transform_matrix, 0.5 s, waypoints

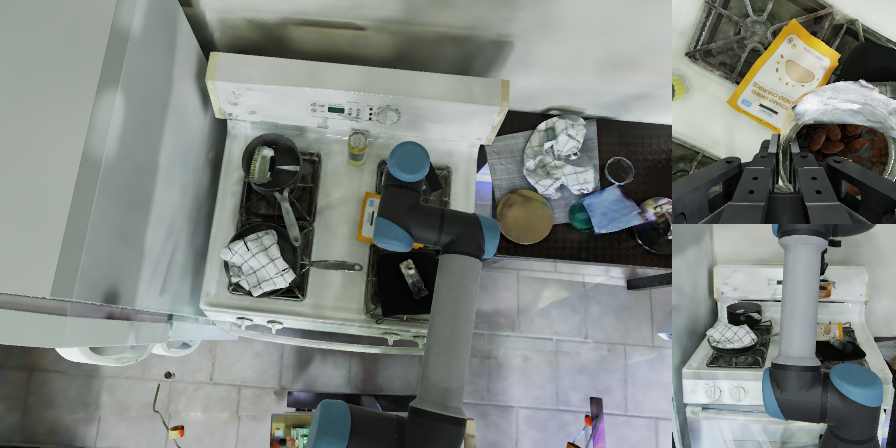R 664 62 447, -1 0 -100, -88 -47 1, 6. Camera 351 165 1597, 21 2 -98, 10 -99 0
matrix: 0.468 -0.884 -0.012 0.664 -0.884 -0.468 -0.002 0.062 -0.004 0.011 -1.000 0.447; gripper: 0.006

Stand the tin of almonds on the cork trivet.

matrix: 0.469 -0.883 -0.003 0.664 -0.883 -0.469 -0.003 0.057 0.001 0.004 -1.000 0.456; gripper: 0.000
